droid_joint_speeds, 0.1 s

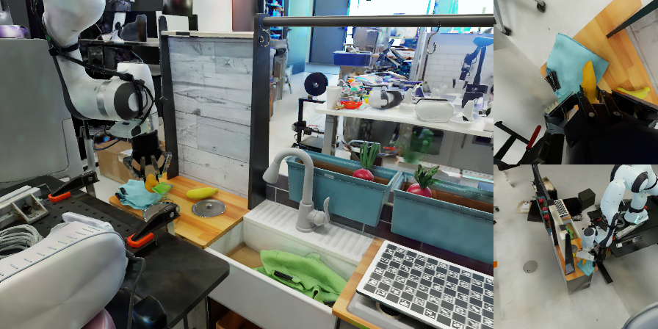R joints 23 50 -2 -112 2 164 144, 548 205 54, 3 1 -100, 83 -56 2, 27. Camera 18 -554 497, 73 56 -40, 61 -80 0

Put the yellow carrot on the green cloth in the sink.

[-0.02, -0.05, 0.02, -0.02, 0.00, -0.03, -0.02, 1.00]
